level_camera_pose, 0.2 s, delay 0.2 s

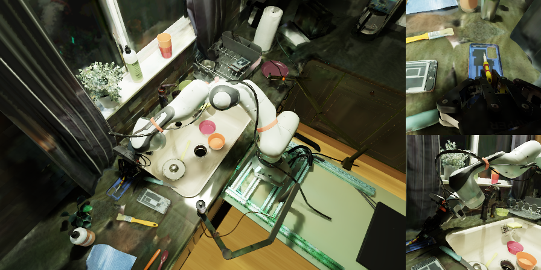R -409 1151 436, -40 65 -64, -85 -1 52, 19. Camera 1182, 0 85 52, 100 0 0
R398788359460565436415499552019

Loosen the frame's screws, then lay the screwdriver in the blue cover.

R397789358460565435415500553000
